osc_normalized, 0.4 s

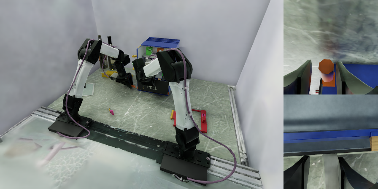R 405 -14 98, 88 -9 -47, -6 -99 9, 28. L 424 153 28, -2 -25 -97, 100 1 -2, 26. Camera -447 -266 627, 77 29 -58, 35 -94 0

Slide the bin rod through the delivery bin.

[0.000, 0.000, 0.000, 0.000, 0.000, 0.000, 0.37, 0.009, -0.002, 0.004, 0.000, 0.000, 0.000, 0.41]
